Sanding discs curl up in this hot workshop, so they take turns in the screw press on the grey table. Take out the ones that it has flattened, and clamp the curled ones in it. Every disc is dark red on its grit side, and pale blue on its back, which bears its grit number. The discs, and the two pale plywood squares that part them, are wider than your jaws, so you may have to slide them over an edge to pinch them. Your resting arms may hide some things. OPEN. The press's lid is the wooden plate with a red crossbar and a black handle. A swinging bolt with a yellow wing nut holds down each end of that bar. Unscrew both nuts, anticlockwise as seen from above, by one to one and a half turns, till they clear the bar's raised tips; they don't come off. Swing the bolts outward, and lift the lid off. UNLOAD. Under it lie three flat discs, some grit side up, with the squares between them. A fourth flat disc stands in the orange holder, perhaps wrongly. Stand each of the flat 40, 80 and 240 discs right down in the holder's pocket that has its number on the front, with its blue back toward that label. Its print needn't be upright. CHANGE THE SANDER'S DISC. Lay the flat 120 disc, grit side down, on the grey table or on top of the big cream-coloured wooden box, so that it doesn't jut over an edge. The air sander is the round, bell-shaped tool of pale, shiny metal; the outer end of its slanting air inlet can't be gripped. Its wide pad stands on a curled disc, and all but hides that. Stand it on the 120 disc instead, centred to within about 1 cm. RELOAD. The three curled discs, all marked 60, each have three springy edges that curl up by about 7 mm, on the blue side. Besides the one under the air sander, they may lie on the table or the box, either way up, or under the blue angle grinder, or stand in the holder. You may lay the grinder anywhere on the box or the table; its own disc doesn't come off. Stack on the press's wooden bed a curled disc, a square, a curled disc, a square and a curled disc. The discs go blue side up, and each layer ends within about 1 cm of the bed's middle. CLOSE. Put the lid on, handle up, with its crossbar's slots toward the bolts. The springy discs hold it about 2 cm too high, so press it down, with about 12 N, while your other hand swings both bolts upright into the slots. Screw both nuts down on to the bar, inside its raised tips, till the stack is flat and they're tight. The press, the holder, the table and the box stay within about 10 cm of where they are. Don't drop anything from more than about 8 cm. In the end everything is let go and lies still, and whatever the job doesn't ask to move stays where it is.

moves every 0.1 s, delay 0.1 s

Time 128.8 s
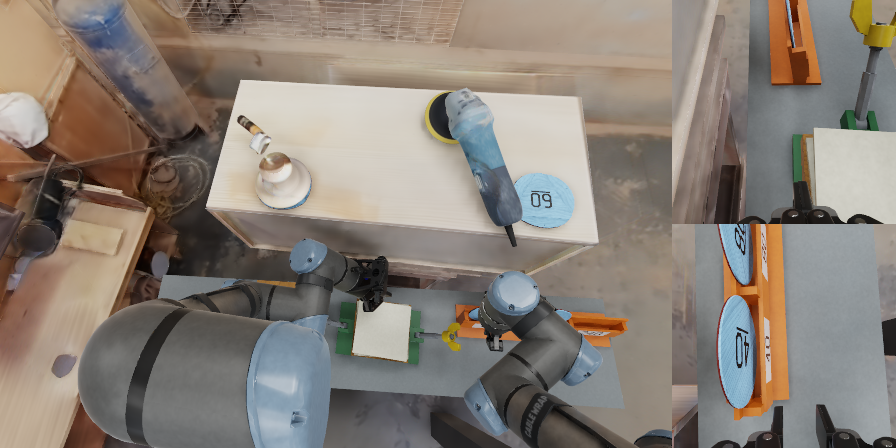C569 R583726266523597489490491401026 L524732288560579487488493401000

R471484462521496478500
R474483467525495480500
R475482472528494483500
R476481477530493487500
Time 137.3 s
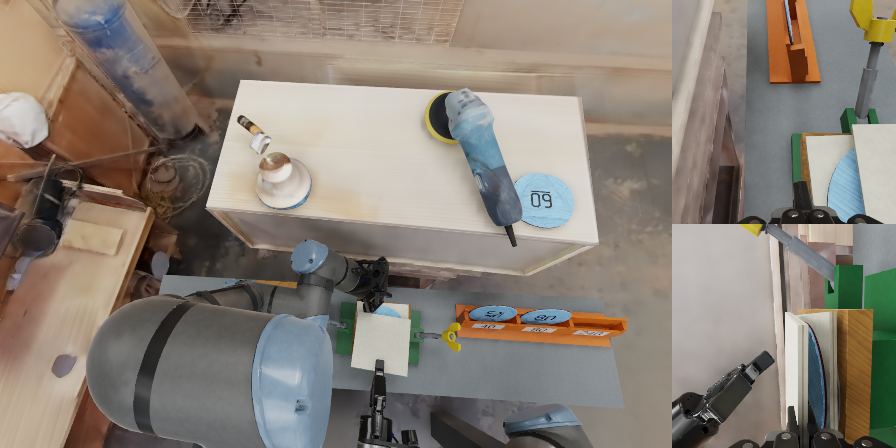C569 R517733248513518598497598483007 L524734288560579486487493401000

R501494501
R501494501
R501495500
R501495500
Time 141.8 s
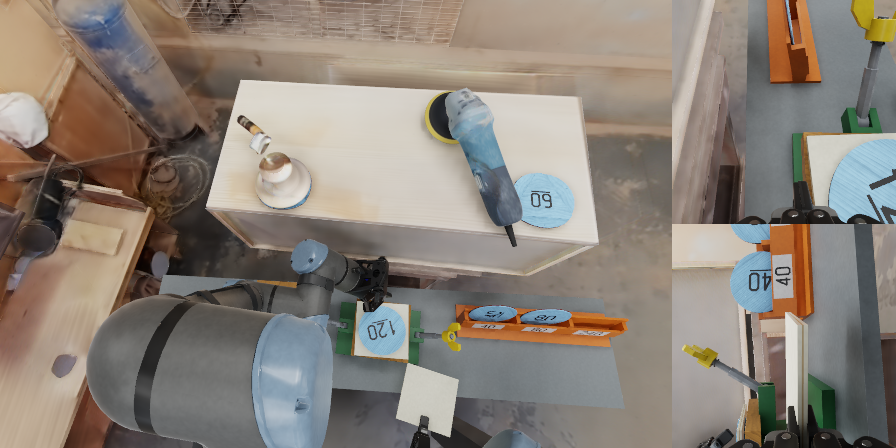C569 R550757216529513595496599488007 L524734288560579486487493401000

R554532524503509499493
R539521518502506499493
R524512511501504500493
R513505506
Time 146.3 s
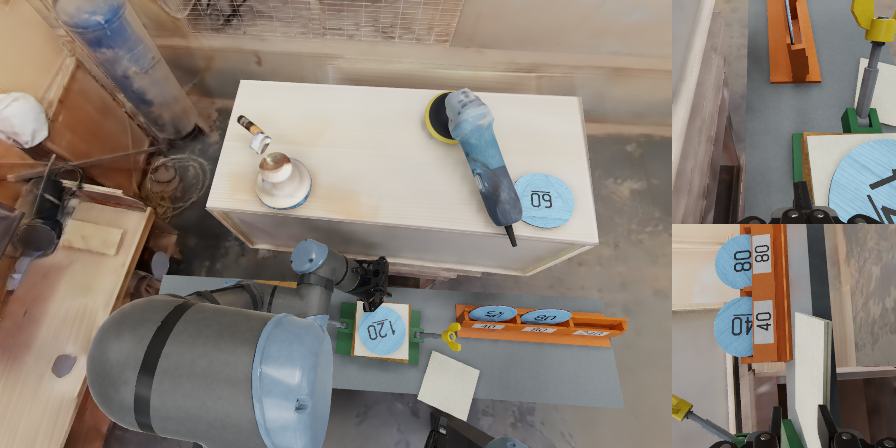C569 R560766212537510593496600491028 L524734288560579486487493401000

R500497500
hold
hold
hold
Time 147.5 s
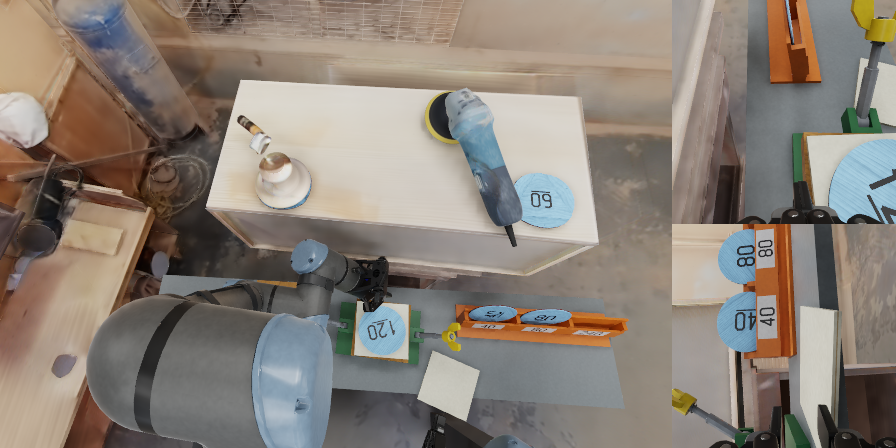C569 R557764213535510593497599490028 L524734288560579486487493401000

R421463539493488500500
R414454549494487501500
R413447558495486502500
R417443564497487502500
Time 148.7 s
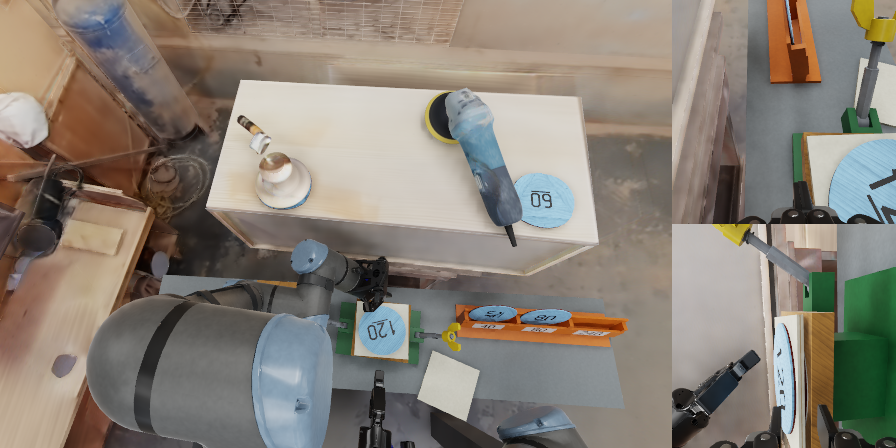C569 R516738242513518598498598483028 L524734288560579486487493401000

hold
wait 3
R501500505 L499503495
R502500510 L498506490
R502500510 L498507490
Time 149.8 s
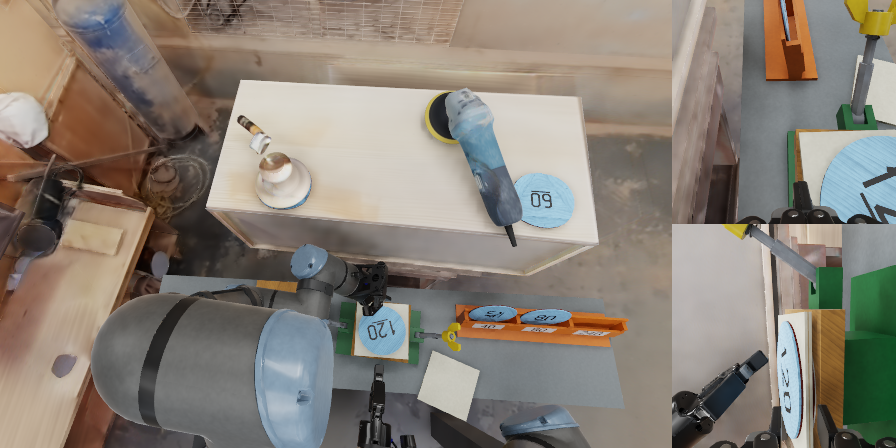C569 R516737246513518598498598483028 L524736286560579487487493401000

R502501510 L500510498
R501501507 L500507499
R501501504 L499505494
R501501502 L498503489
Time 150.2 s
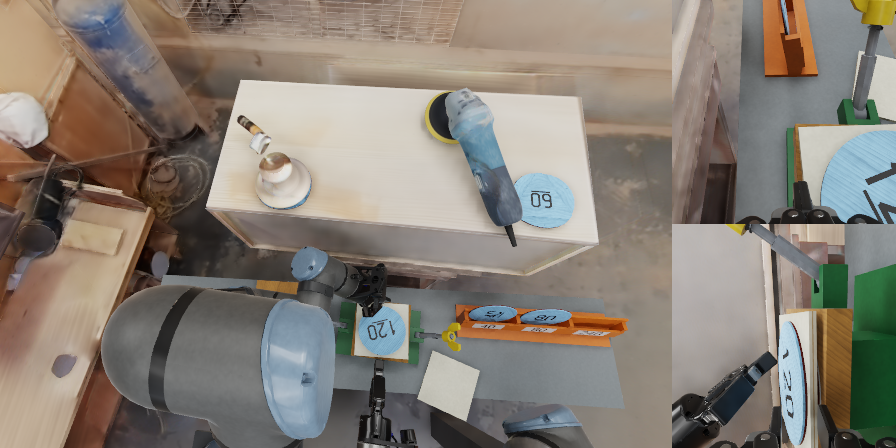C569 R516737248513518598497598483028 L524738286560579487487493401000

L498502484
L497501481
L497501480
L497500479
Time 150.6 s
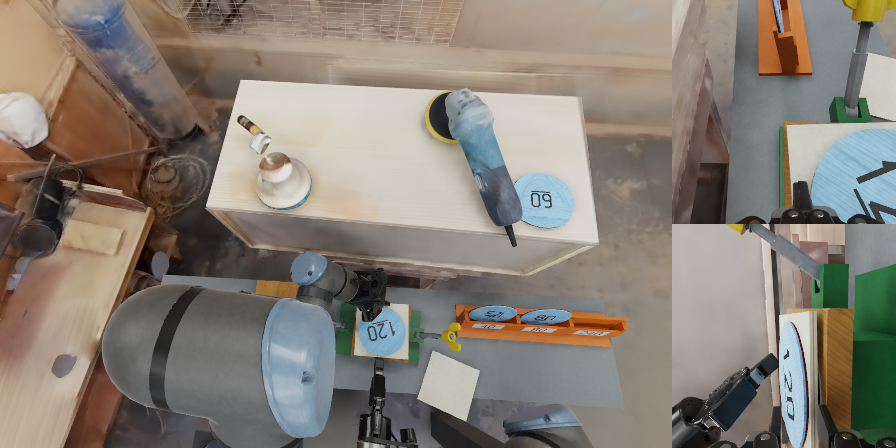C569 R517737248513518598498598483028 L524739282560579486487493401000

L497500478
L497500478
L498500480
L498500481
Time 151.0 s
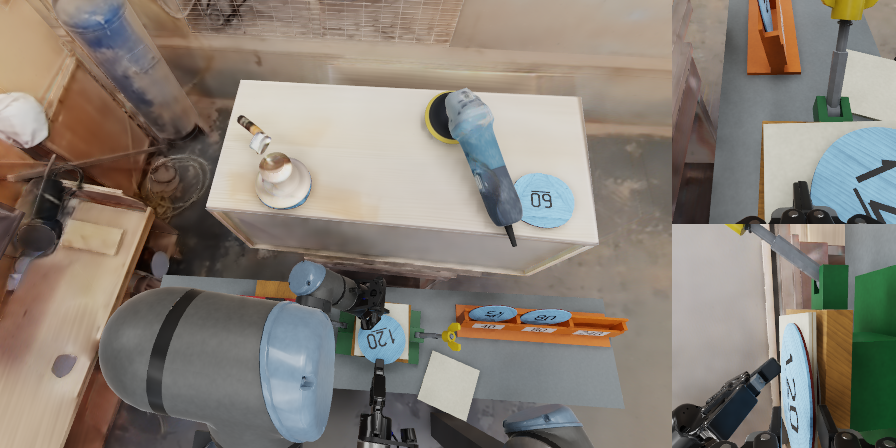C569 R517737248513517598498598483028 L523739277560579486487493401000

L499500486
L499500490
L500500494
L500500497
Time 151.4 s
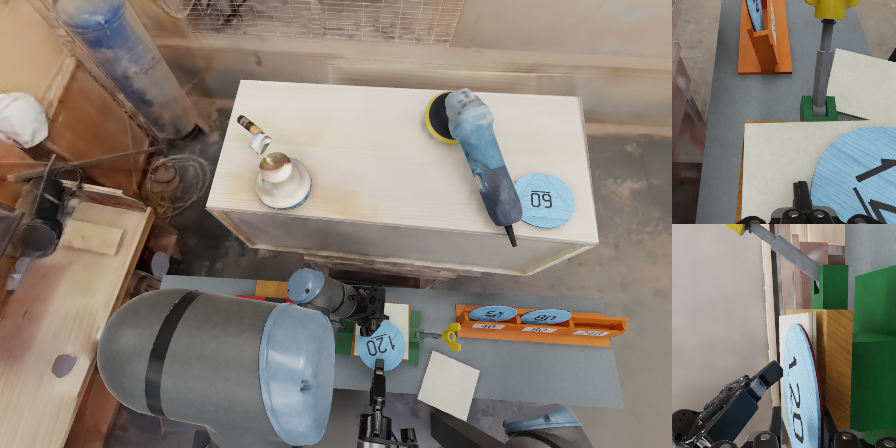C569 R517737248513517598498598483028 L522739274560579486487493401000

L501496503
L501492507
R500500500500500500472 L502491513
R500499500500500500472 L503491518
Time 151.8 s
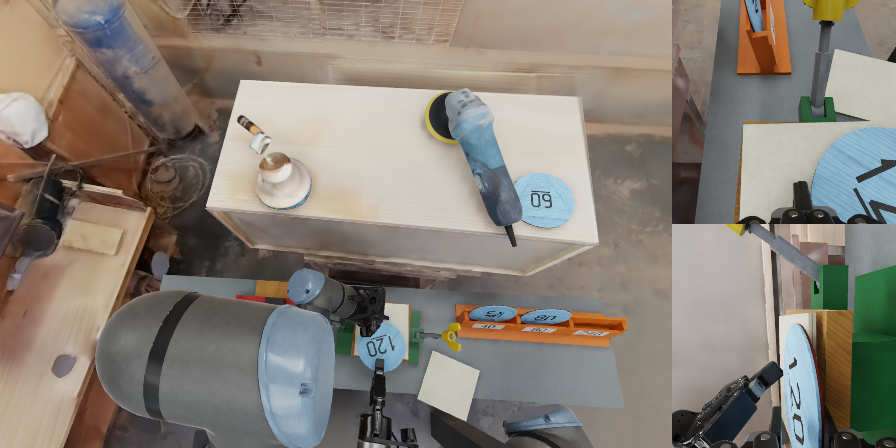C569 R517737248513517598498598483028 L522738274560579486487493401000

R500499500500500500472 L503493521
L503494522
R500499500500500500482 L502496517
R500500500500500500494 L502496516
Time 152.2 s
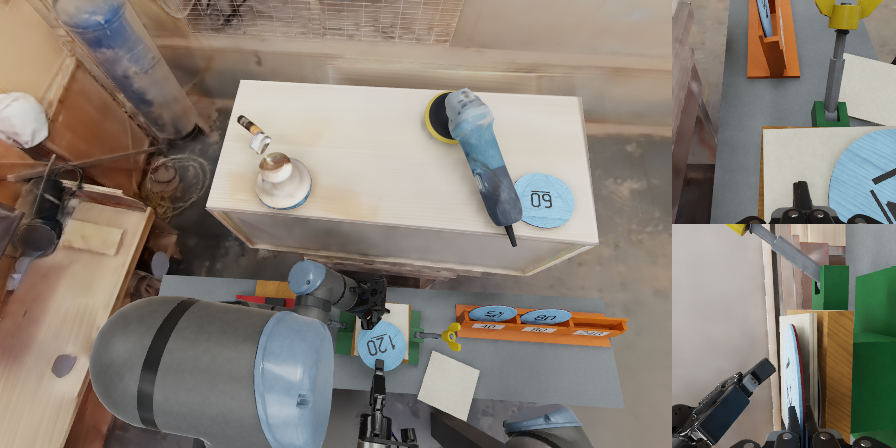C569 R517737248513517598498598483006 L523737279560579486487493401000

R500500500500500500494 L502497515
R500500500500500500494 L502497516
R500498500 L502497516
R500496500 L501498515
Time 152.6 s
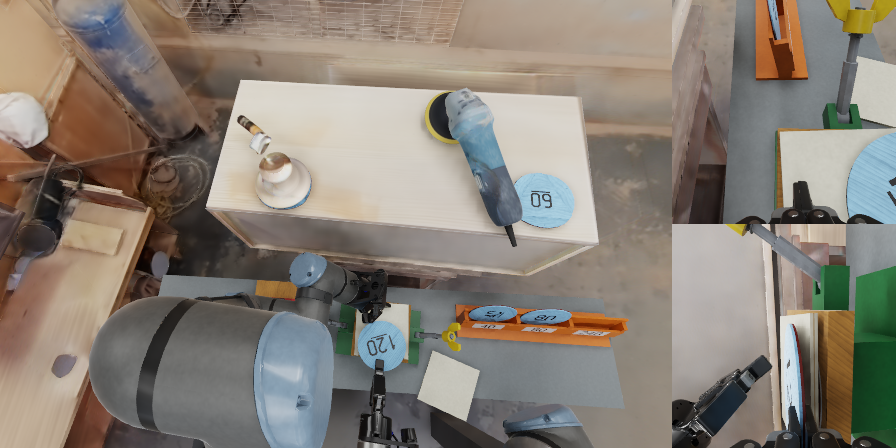C569 R517737248513517598498598483006 L524736282560579486487493401000

R500494500 L501498514
R500493500 L501498512
R500494500 L501499510
R500493500 L501499508
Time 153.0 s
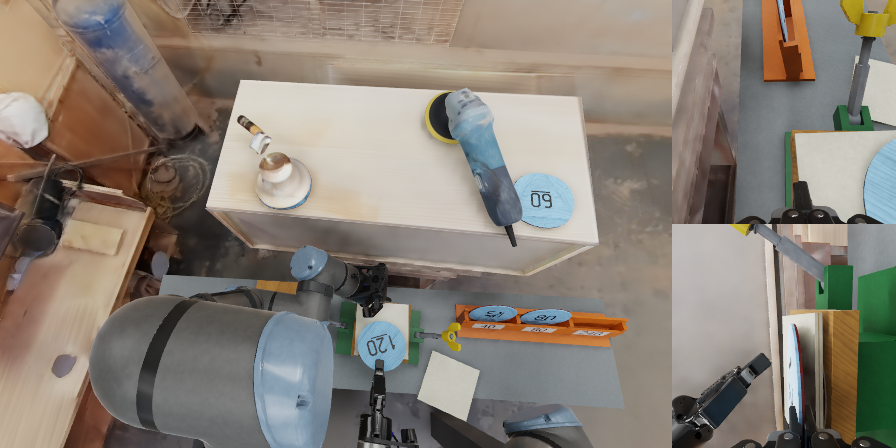C569 R517736248513517598498598483005 L524735285560579486487493401000

R500493500 L500500507
R500493500 L500500506
R500493500 L500500506
R500494500 L500500505
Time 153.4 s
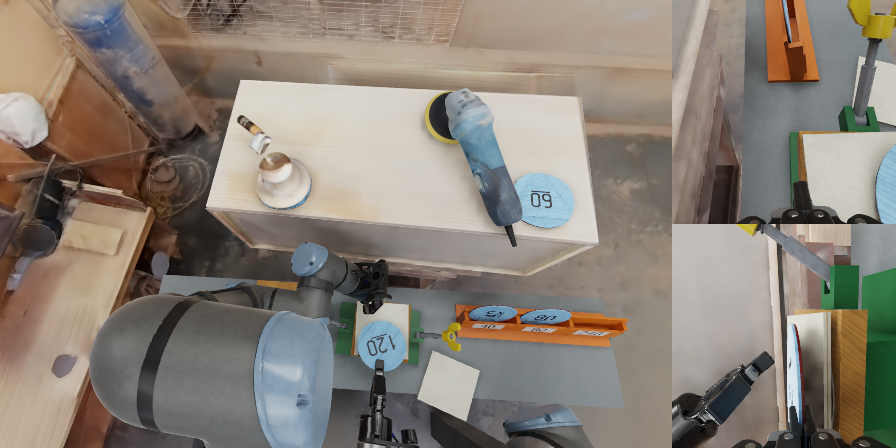C569 R517734248513517598498598483005 L524735287560579486487493401000

R500494500 L500500504
R500495500 L500501503
R500495500 L500501502
R500495500
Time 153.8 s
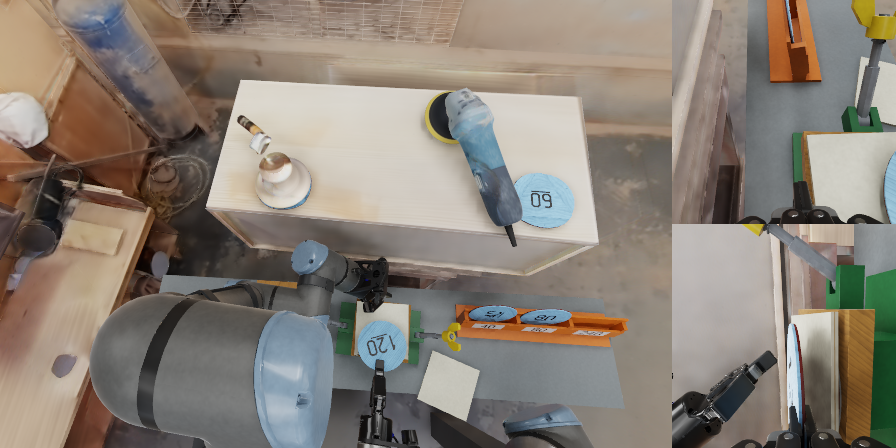C569 R517733248513517598498598483005 L525734288560579486487493401000

R500495500
R500495500
R500496500
R500496500
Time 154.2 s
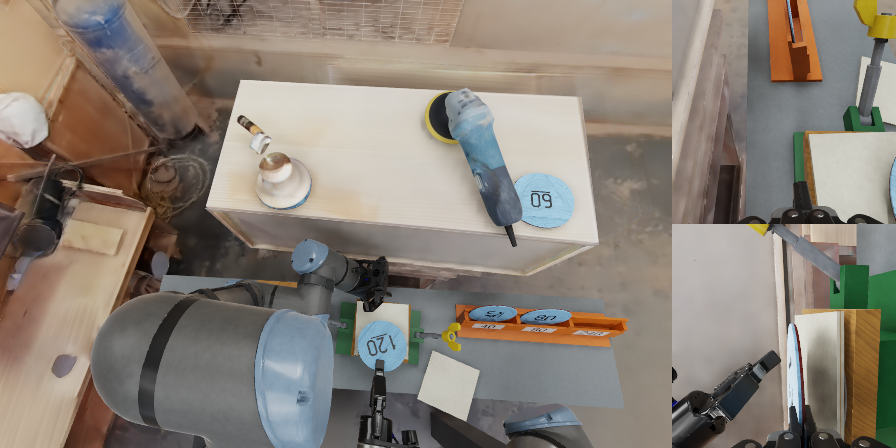C569 R517732248513517598498598483005 L524735288560579486487493401000

R501496500
R501496500
R501496500
R500496500
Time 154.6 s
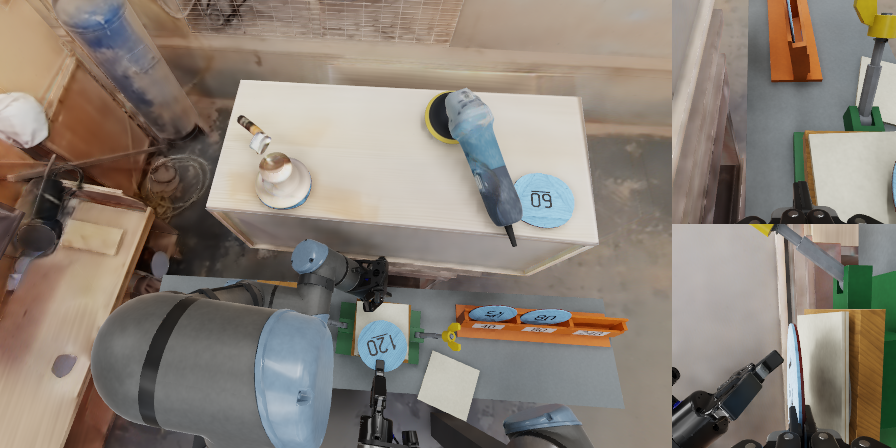C569 R517731248513517598498598483005 L524735288560579486487493401000

R500496500
R500497500
hold
hold
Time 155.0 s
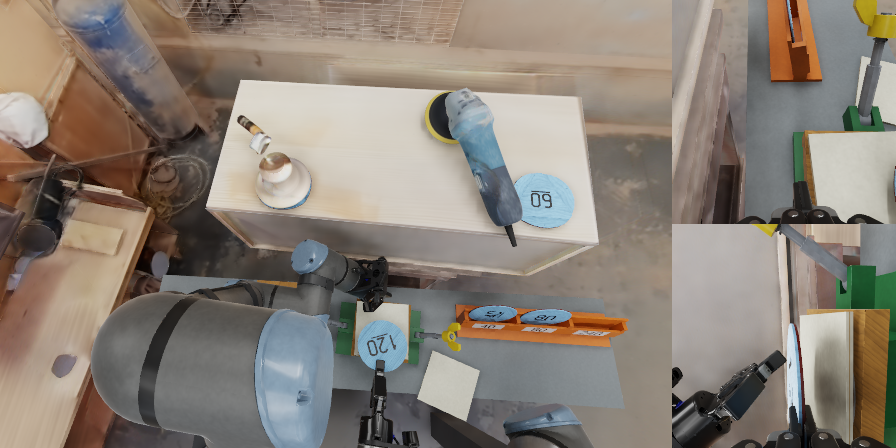C569 R517730248513517598498598483005 L524735288560579486487493401000

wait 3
R499499500
R498494500498500500495
R496487500495501500495
R494477500492502500495
R492468500489502501495
R491458501486502501495
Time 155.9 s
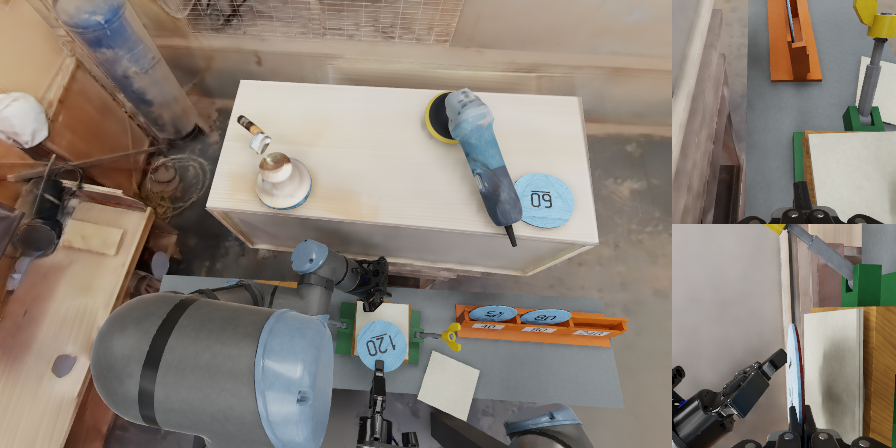C569 R516727248513521597498598480005 L524735288560579486487493401000

R492450502484502501495
R494443504482501502495
R497437506480499502495
R502433508479497503495
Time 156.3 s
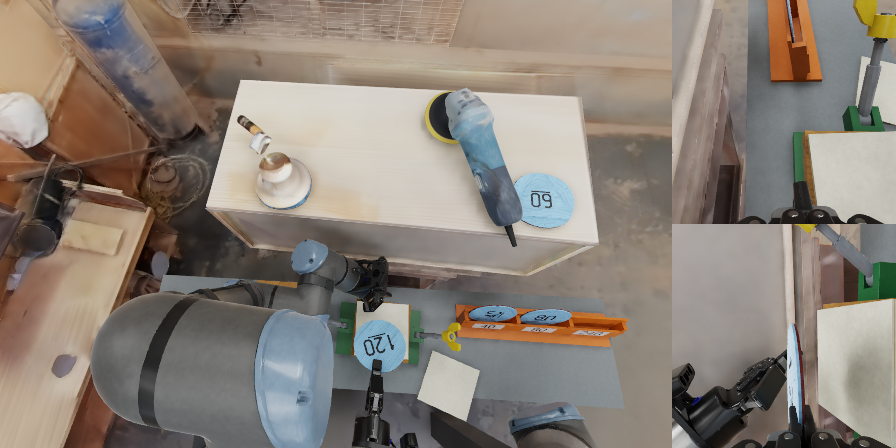C569 R514715248515533593497594467005 L524735288560579486487493401000

R506430510479495504495
R511429511479493505495
R515430512480491507495
R520433513481489508495
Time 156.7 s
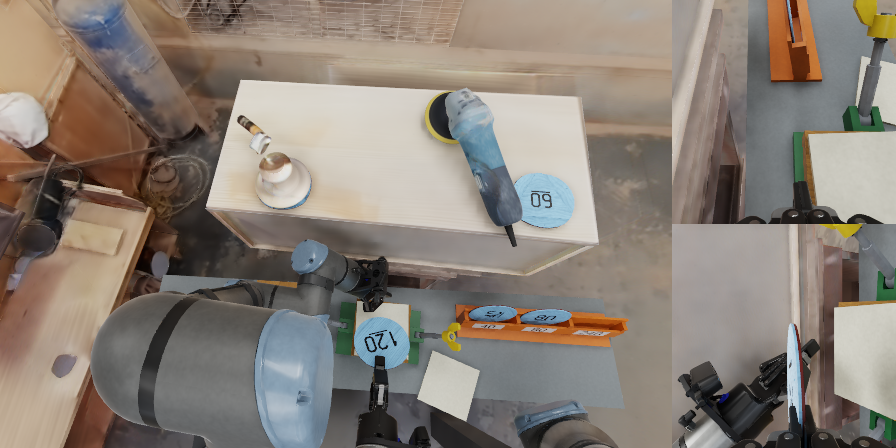C569 R515699250510549586495587451005 L524735288560579486487493401000

R523437513483488508495
R525441513485487509495
R526447512488487509495
R526452511490487509495
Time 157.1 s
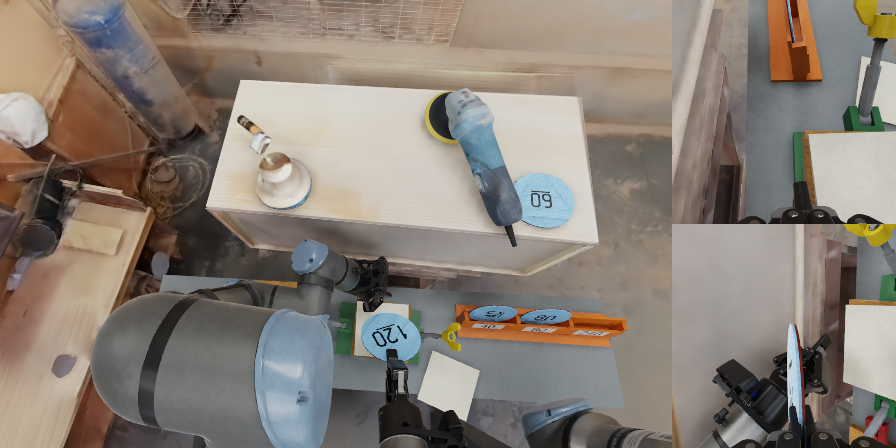C569 R519683253499562579495578438005 L524735288560579486487493401000

R525459510492487508495
R522466509494489507495
R519473507496490506495
R514481505498493505495
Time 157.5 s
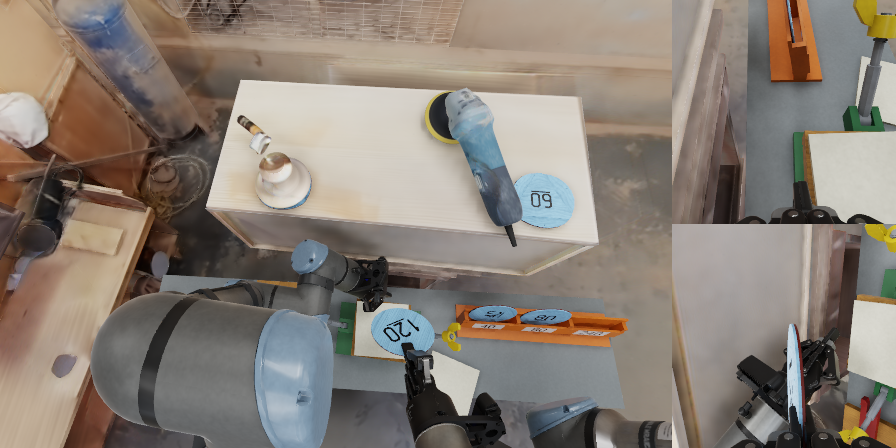C569 R526672256485567572497573432005 L524735288560579486487493401000

R509488503499495503495
R505493502499497502495
R502497501
hold
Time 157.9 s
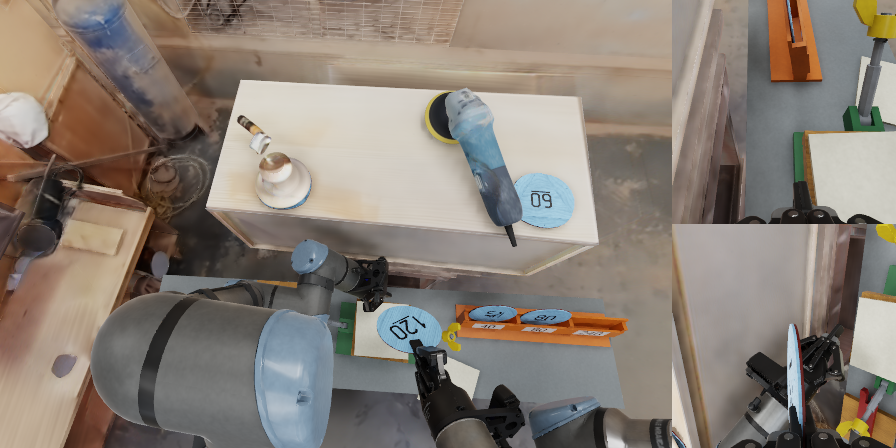C569 R528669256481568571498572431005 L524735288560579486487493401000

hold
hold
R498496503500501500495
R492486510501502499495
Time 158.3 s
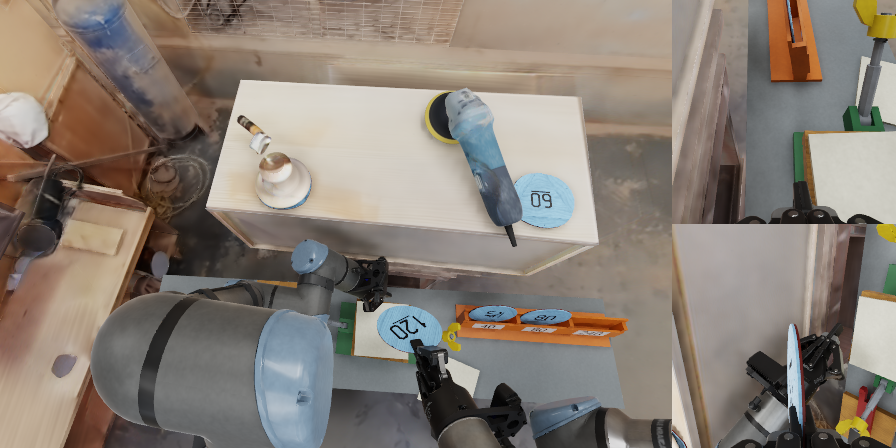C569 R528669257480568571498572430005 L524735288560579486487493401000

R481472522502503498495
R469457539504504497495
R458446560505506495495
R450440583507507494495
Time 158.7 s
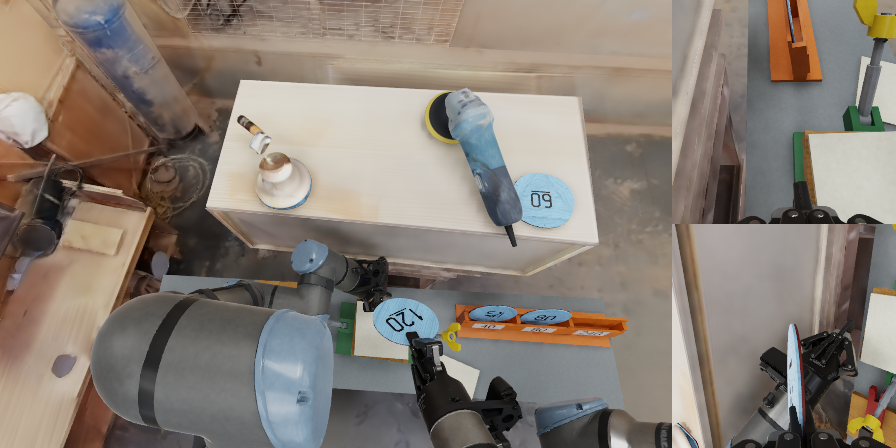C569 R525663261483567572497573431005 L524735288560579486487493401000

R449442607508509492495
R460457590507507494495
R466465607507508493495
R475475620508508492495
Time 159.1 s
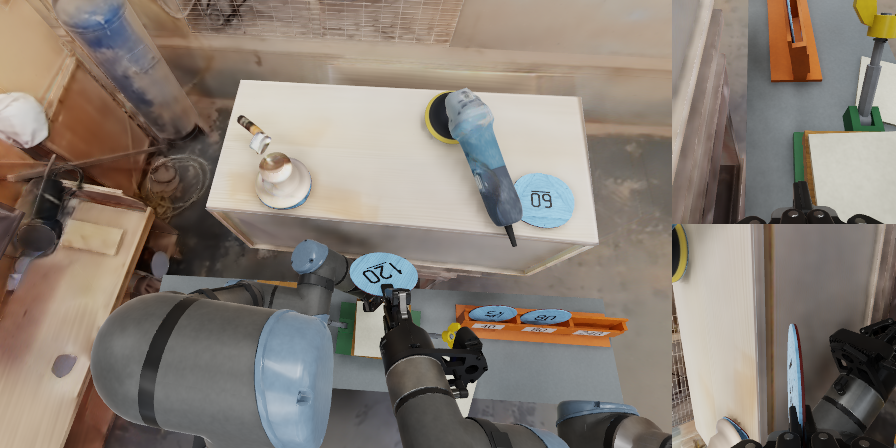C569 R513650282491564577497577436005 L524735288560579486487493401000

R483483598506507494495
R492489609506507493495
R501496609506508492495
R507500606506507492495
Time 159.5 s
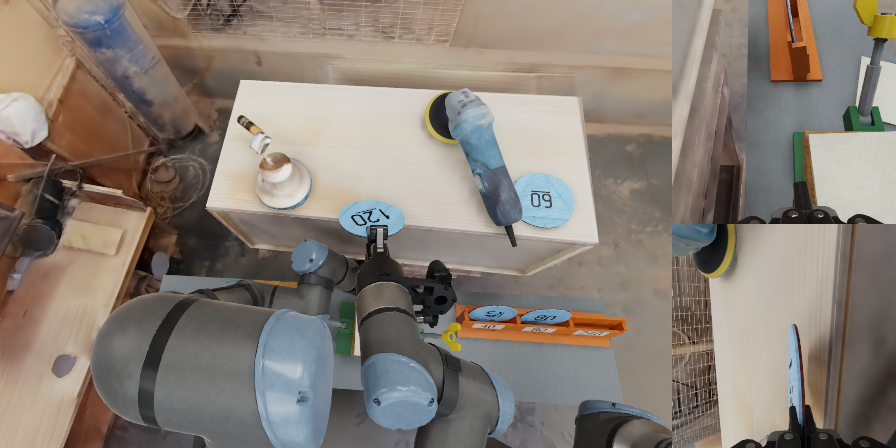C569 R508645307499560580498580440005 L524735288560579486487493401000

R509503588505506493495
R508504561503504495495
R505503537502503497495
R503502519
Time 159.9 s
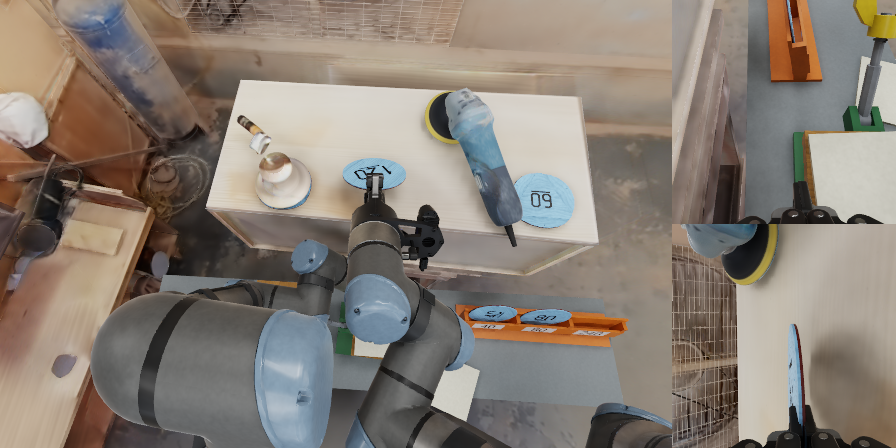C569 R510645329506556582500583444005 L524735288560579486487493401000

R501501509
R500501505
R499501502
hold
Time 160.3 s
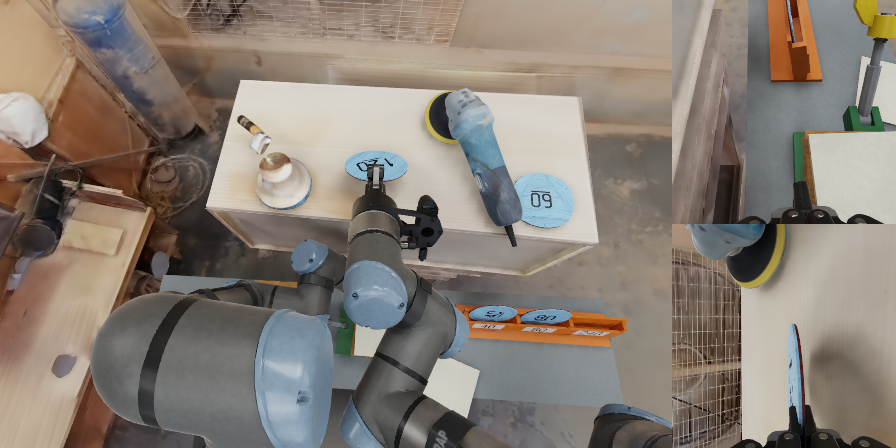C569 R511645332508556583500583444005 L524735288560579486487493401000

hold
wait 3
R500505499
R500510499
R500513499
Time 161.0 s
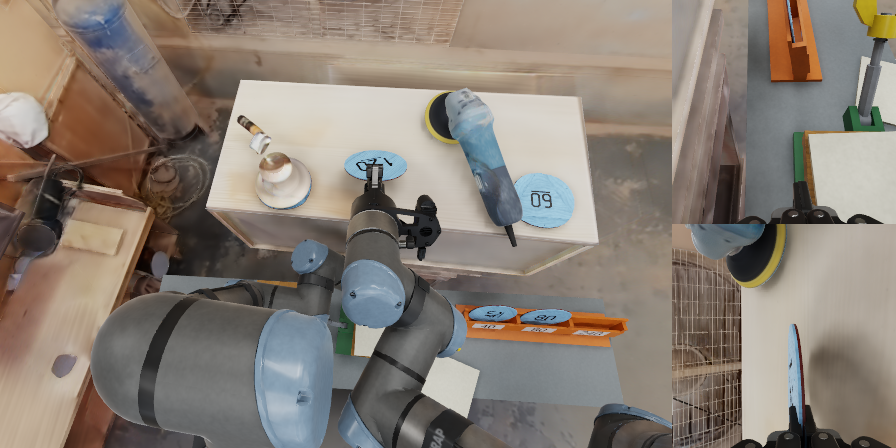C569 R510645332508555583500583444005 L524735288560579486487493401000

R501516499
R501514499
R501511500
R501507500
